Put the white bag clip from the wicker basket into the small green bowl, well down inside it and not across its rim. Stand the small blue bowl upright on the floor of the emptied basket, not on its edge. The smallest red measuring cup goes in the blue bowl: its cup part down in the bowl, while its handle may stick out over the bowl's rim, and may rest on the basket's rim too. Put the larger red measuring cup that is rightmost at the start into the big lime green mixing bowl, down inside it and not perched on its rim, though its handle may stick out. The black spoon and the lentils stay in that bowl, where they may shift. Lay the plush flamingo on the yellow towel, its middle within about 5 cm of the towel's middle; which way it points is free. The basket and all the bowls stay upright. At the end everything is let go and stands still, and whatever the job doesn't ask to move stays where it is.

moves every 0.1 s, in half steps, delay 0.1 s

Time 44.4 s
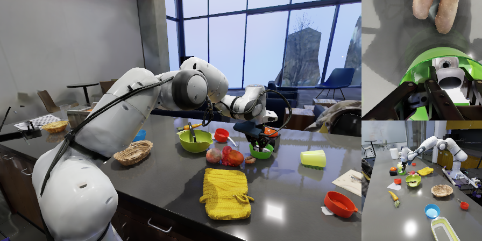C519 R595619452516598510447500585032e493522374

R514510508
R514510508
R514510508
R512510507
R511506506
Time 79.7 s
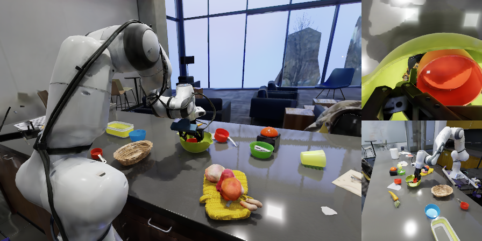C519 R512615473510598518411500546073e461493368

hold
hold
hold
hold
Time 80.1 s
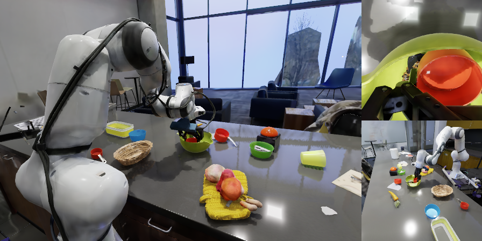C519 R512614472509598519411500546073e461492368

hold
hold
hold
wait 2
R499502502499500502516
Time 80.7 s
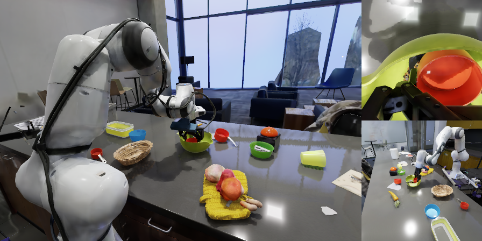C519 R512614472509598519411500546073e461492368

R499502502499500502516
R502502501499500502515
R502502501497500500509
hold
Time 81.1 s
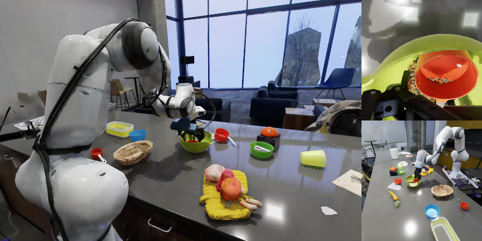C519 R511615472509598518411499546089e461493368

R502500504
R503500505
R502502504
R503502502
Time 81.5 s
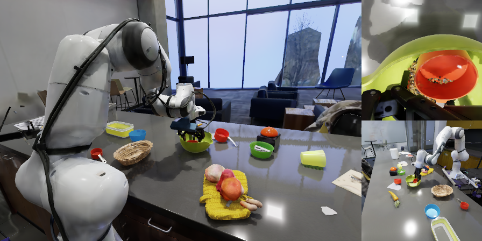C519 R511614472509598518411499546089e461493368

hold
hold
R498476496
R495450491
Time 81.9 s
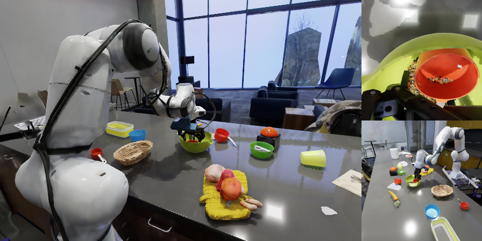C519 R512615472509598518411500546089e461492368

R491424485
R486404479
R467404487
R451412497500502503500
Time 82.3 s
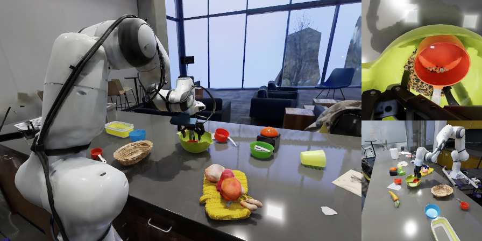C519 R511605473508598518411499546089e459490365

R433436514499502504500
R422456528499502507500
R416474538500502510500
R416486546499502512500
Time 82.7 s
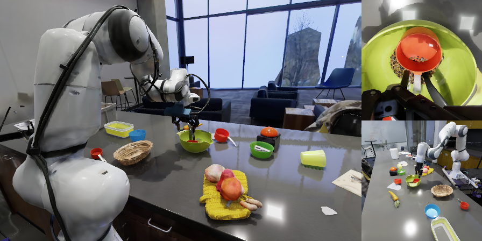C519 R501597476506598517411498545089e456488362

R418492550499504514500
R418498555499504514500
R420502559499504514500
R421504562499504514500
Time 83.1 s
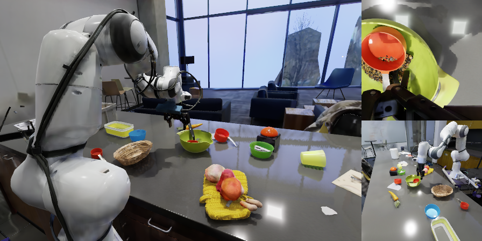C519 R489595483501599516410494544089e454489365

R421504562499504514500
R421502562499504514500
R421502562499504514500
R421500565499504514500
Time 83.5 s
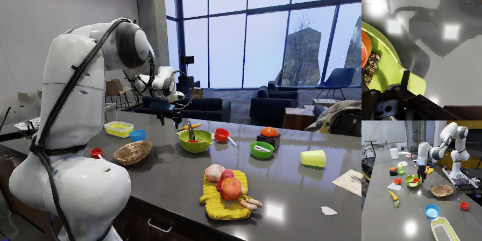C519 R477596491495599515411489544089e453492370

R421500565499504514500
R421502565499506514500
R421502565498506516500
R421502565499506517500
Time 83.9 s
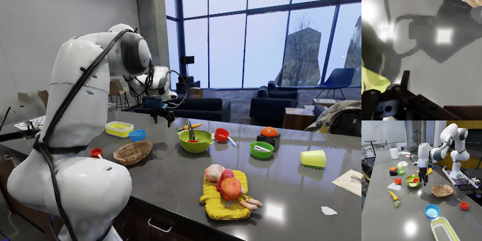C519 R466596499490599513411485544089e452497376

R421502565499504517500
R422502566499504517500
R421502565498504516500
R421504568499504514500
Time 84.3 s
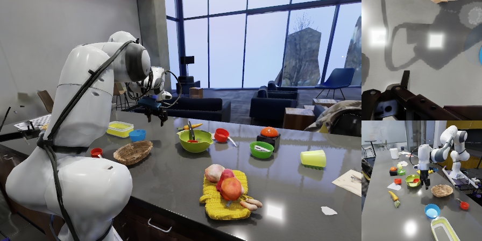C519 R454596507484598512412480543089e451502382

R444504552499506512500
R449506549499506512500
R455506544499506512500
R457506542500506513500
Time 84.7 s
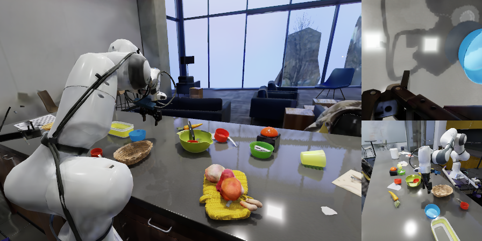C519 R446597513481597511412478543089e450508387

R466504534500506510500
R471508528501506508500
R474510523499506507500
R477512520499506507500
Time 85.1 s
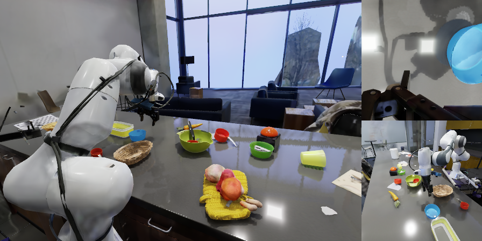C519 R441598517479597511413476543089e449512390

R479512517499506507500
R482510516499506507500
R482508516501506506500
R482508516501506506500
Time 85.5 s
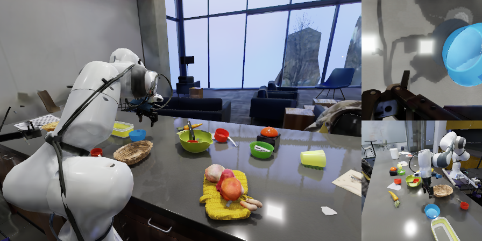C519 R439600519478597511413476543089e448514392

R483506515501506506500
R489504511501506506500
R494502508501506506500
R497498508501506506500
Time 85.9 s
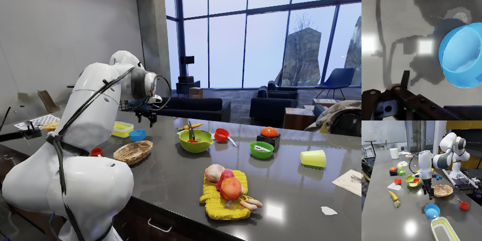C519 R437602520478597511413475543089e448516393

R498496506501506506500
R496496505501506506500
R498498503501506506500
hold
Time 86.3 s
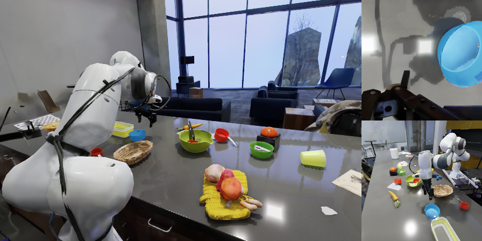C519 R436601520477597511414474544089e448516393

hold
hold
hold
hold
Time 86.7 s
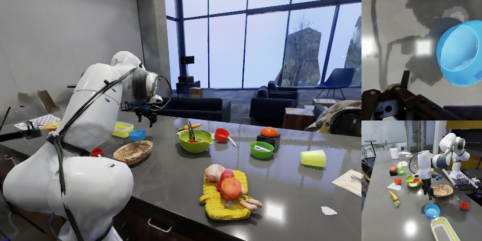C519 R437601520476596512415473546089e449516393

hold
hold
hold
hold
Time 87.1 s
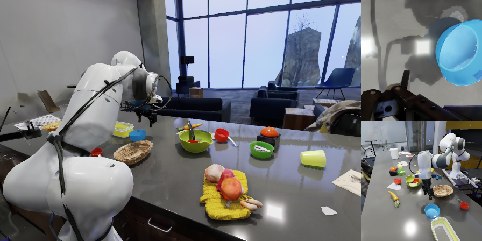C519 R437601520475596512415473545089e449516393

hold
hold
R494524501498500499460
R488548503498498499460
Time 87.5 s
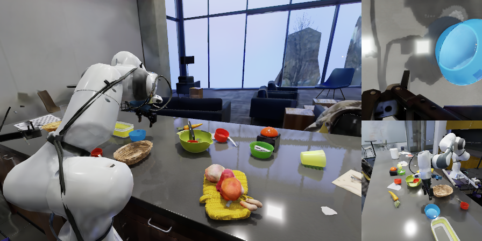C519 R437601521475596512415473545085e449517394

R482566506500498497460
R481572508501498498467
R481566508501498498477
R489542504500498497486
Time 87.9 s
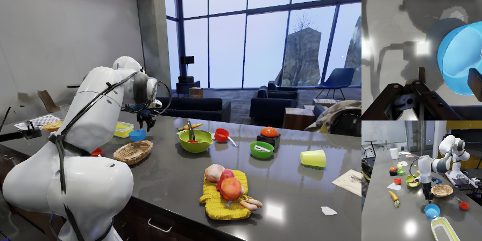C519 R434611522475596512415472546047e448520396

R492530504
R493522505
R495520506
R495520506
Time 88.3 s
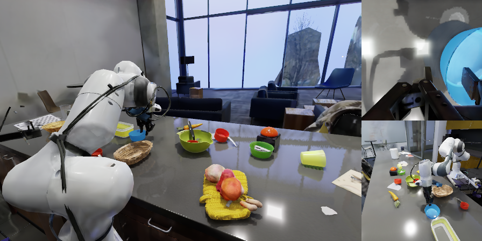C519 R433616521475596512415472546043e448523397

R497520508
R497520508
R495518509
R495516509
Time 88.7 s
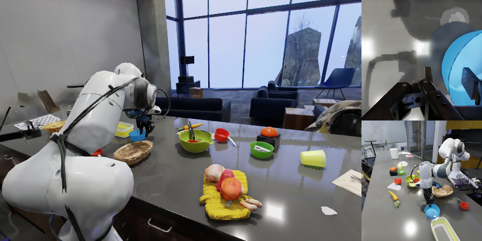C519 R432619522475596511415472546043e448524397

R498510509
R498506509
R501502508
R501500508
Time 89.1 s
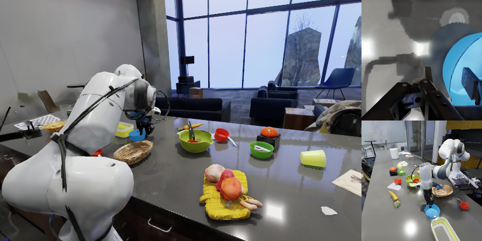C519 R432621522475596511415472546043e447525398

R501498508
R501500508
R502500507
R503502502
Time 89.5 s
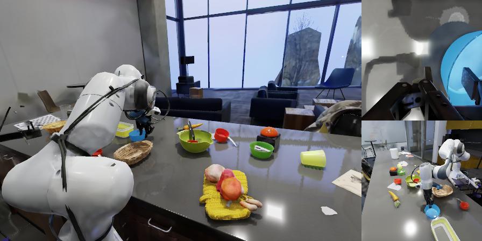C519 R431620523475596512415472545043e447525398

R506502499
R507502498
R507500498
R505500497
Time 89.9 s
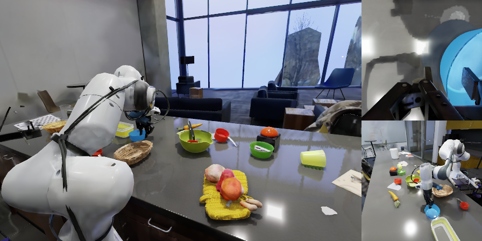C519 R432621523476596512415473545043e447526398

R501500496
R499500494
R498498496
hold
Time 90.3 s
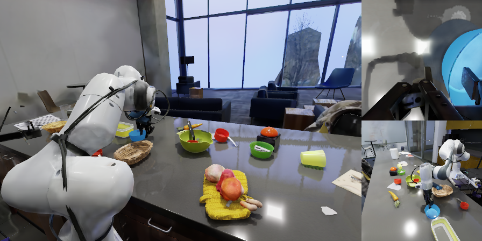C519 R432621523476596512415473545043e447526398

hold
hold
hold
R501500498500502500460
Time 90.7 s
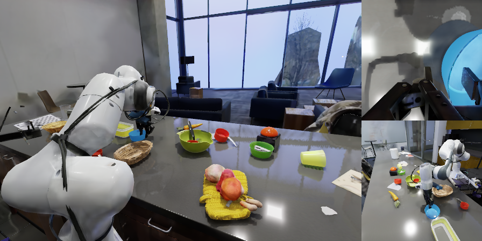C519 R432621523476596512415473545043e447526398

R501500498500502500460
R501498498500502500461
R501498498500500500471
R498498499500500500481
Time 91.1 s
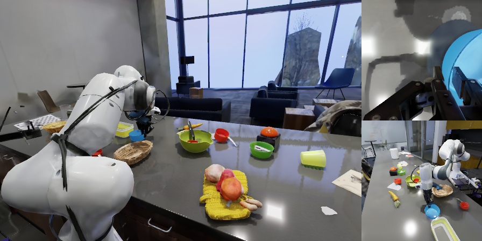C519 R432621523476596512415474545010e447526398

R498498499500500500490
R498498499
R500500497
R498498499
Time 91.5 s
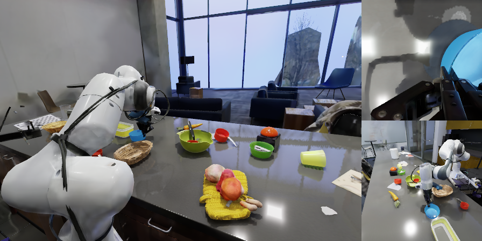C519 R432620523476596512415474545003e447525398

R498500499
R500500497
R501500498
hold
R501474498
R501450498
R501426496500498500498
R502410491500494500498
R505408478500480500498
R508412468499468502498
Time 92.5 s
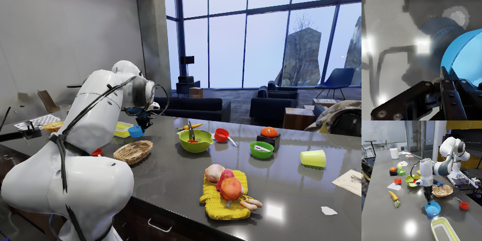C519 R431609522476596512414474543003e447521396

R513428451499456502498
R516442441500448503498
R517460430500444503498
R516472418500442503498
